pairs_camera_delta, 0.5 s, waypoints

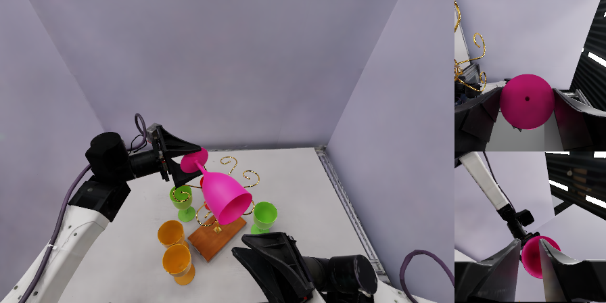R 30 171 360, -86 -29 -41, 46 -79 -41, 27. L -74 19 502, 92 -27 29, 0 -73 -69, 74. Camera 831, 0 -69 -72

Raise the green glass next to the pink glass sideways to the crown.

R: position x=+39 y=+26 z=+102 rotation rx=-35.9 ry=+16.6 rz=-8.1 grip=+1 | L: position x=+9 y=+22 z=-29 rotation rx=+5.7 ry=-10.6 rz=-2.9 grip=-12
